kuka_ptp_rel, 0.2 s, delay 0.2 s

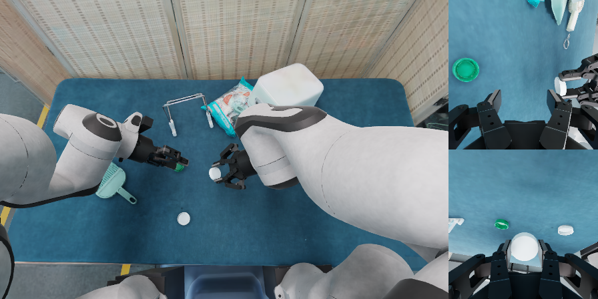R joints 52 -4 -32 -158 84 140 -18, 341 -19 123, 2 71 -70, -99 -9 -12, 35. L joints 19 6 -20 -147 -56 124 10, 379 104 120, -17 -70 -69, -13 -68 72, 61. Camera 118 -34 864, 37 -1 -93, -7 -100 -2

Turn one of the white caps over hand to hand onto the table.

R: PTP_REL {A1 -0.10, A2 0.40, A3 3.02, A4 -0.87, A5 -11.78, A6 5.41, A7 12.94}
R: GRIP(0.2)
L: PTP_REL {A1 -2.51, A2 0.58, A3 -0.68, A4 -0.25, A5 7.75, A6 6.30, A7 -10.36}
L: GRIP(60.6)
